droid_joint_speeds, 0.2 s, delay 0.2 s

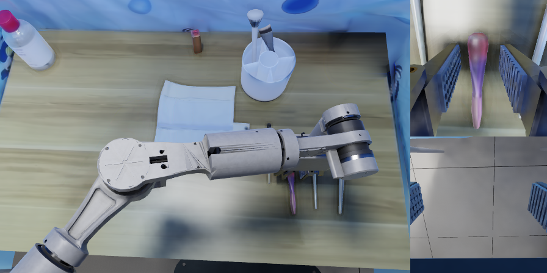R joints -62 50 99 -114 75 129 -43, 394 -415 131, -1 2 -100, 100 -3 -1, 81. L joints -6 109 -9 -46 -94 80 -81, 413 -61 24, -1 0 -100, 5 -100 0, 33. Camera 235 92 768, 33 7 -94, 6 -100 -5

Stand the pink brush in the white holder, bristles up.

[0.00, 0.00, 0.00, 0.00, 0.00, 0.00, 0.00, 0.00, 0.01, 0.01, 0.01, 0.02, -0.01, -0.02, 0.02, 1.00]
